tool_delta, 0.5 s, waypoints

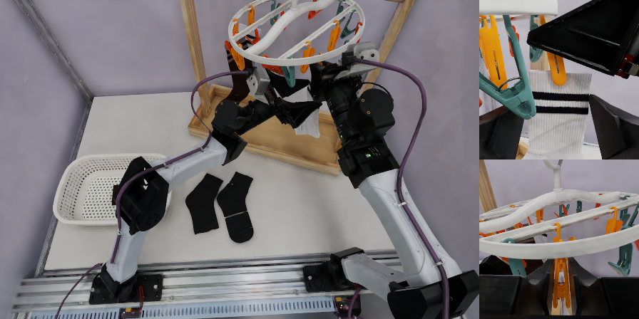R 166 432 511, -24 -26 94, 97 1 25, 15. L 156 499 491, 84 -50 22, 22 -6 -97, 72. Camera 888, -2 85 52, 100 2 0

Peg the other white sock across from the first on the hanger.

R499499500501499500531 L500499500500501500495
